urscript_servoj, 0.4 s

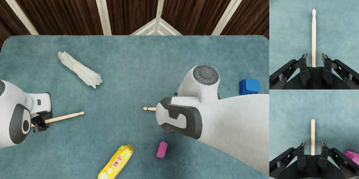R joints 0 13 0 -147 0 160 49, 448 -249 51, 0 0 -100, -100 6 0, 46. L joints 6 8 3 -155 -2 162 41, 399 315 50, -1 0 -100, -97 -25 1, 47. Camera 219 -57 843, 37 0 -93, 0 -100 0
servoj([0.0005, 0.2222, -0.0039, -2.5693, -0.0048, 2.7912, 0.8538]) # right
rq_move(116) # right
servoj([0.0975, 0.1354, 0.0563, -2.7038, -0.0271, 2.8357, 0.7150]) # left
rq_move(114) # left

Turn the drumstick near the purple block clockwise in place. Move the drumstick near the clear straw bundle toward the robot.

servoj([-0.0017, 0.3071, -0.0033, -2.5527, -0.0065, 2.8616, 0.8538]) # right
rq_move(127) # right
servoj([0.1059, 0.2308, 0.0442, -2.6856, -0.0483, 2.9159, 0.7318]) # left
rq_move(126) # left
